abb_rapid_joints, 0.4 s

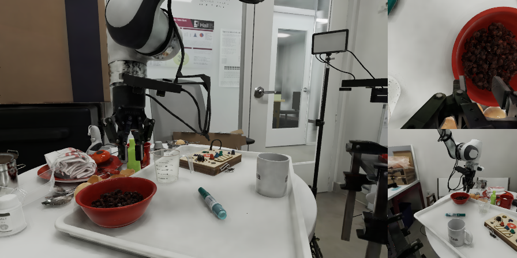R joints 2 53 4 -83 8 129 16, 681 105 120, -13 16 -98, 27 95 12, 33. Camera 337 519 276, 40 -90 -17, -91 -41 0
MoveAbsJ [2.4,52.8,4.2,-82.6,7.6,128.6,15.8], vmax, fine, tool0;
g_MoveTo 33.5;

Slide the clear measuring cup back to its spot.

MoveAbsJ [-10.2,50.6,7.4,-83.4,-0.1,127.9,-21.0], vmax, fine, tool0;
g_MoveTo 33.3;
